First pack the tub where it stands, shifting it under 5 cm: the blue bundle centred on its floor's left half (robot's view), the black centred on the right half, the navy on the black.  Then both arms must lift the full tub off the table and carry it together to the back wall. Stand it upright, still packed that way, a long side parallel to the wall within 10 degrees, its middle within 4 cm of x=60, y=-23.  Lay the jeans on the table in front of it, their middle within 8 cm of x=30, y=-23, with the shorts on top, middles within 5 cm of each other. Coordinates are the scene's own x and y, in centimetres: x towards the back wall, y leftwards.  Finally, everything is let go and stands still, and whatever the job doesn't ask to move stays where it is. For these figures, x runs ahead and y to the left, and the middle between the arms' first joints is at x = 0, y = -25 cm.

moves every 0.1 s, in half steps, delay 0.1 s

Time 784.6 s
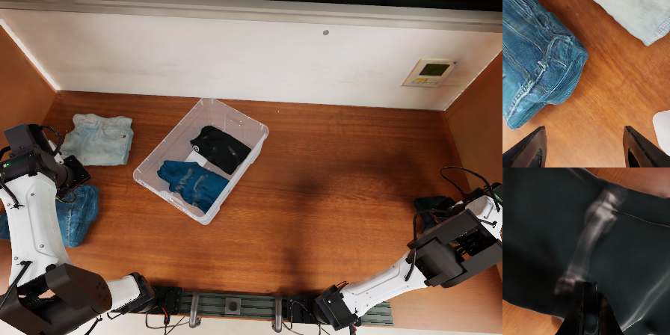C563 R658712314515598512558501418009 L391669326470591530573501568050

R502488502502500498491
R502488502502500498491
R502488502
R502490502
R502468502
R502448502
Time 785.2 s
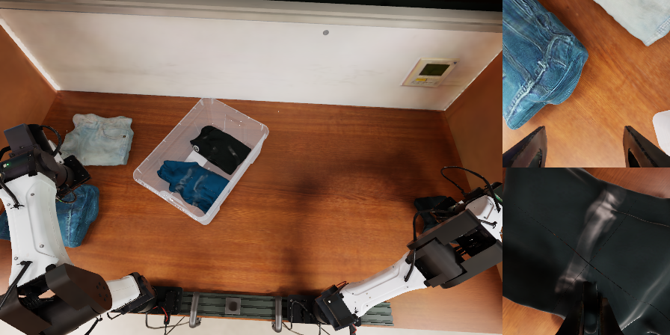C563 R658710314515598512558501418009 L391669326470591530573501568050

R506414503
R515388508505500493491
R505368511505500491491
R493356513505500491491
R470360520505500489491
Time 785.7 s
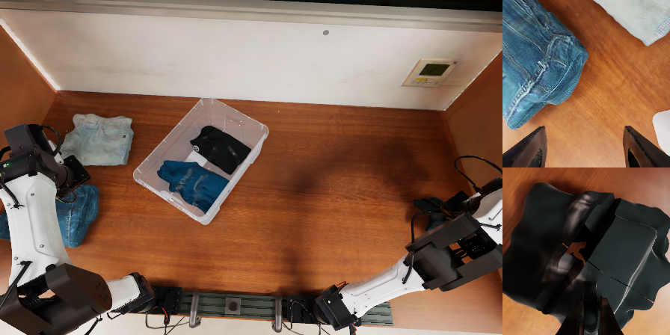C563 R655692312511599510558502418009 L391669326470591530573501568050

R453368526507500489491
R447392531505500491491
R455414530505502491491
R478450521503504494491
R493474513502504496491
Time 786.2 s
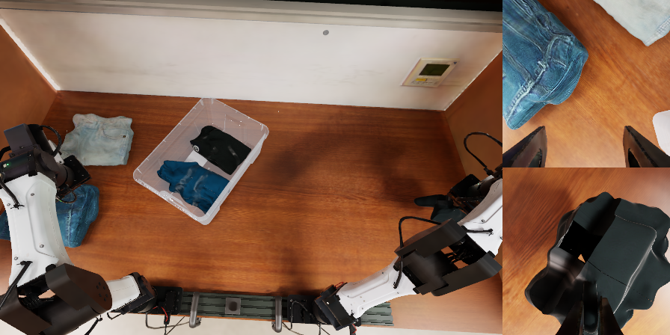C563 R646673316514598513559502419009 L391669326470591530573501568050

R503484510
R505486507
R505488507
R503488510
R501492508
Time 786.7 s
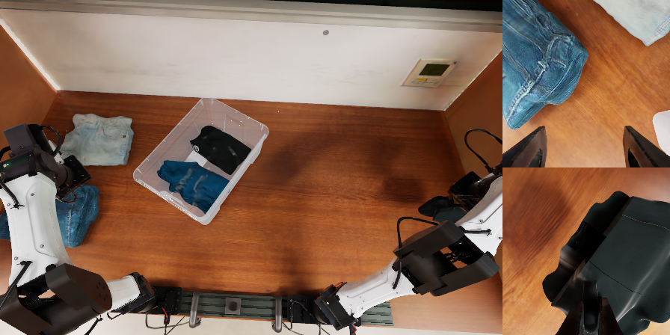C563 R646671316516598513557502418009 L391669326470591530573501568050

R501498506
R500504502
R502504500
R502506500
R502506500
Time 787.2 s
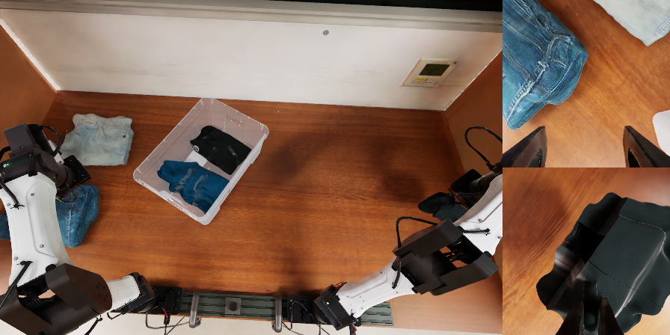C563 R646670316517598513557501418009 L391669326470591530573501568050

R500506502
R500506502
R500506502
R500506502
R500506502
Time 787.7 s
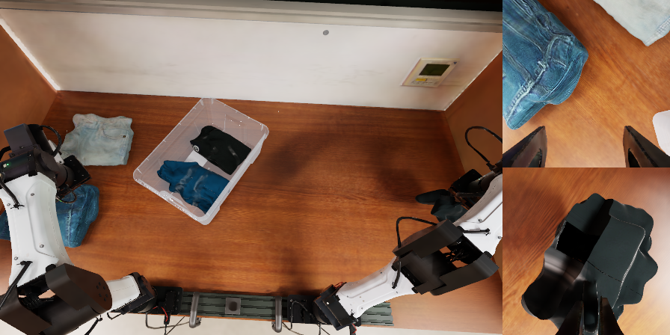C563 R646670316517598513557501418009 L391669326470591530573501568050

R500506502
R500506502
R500504502
hold
hold
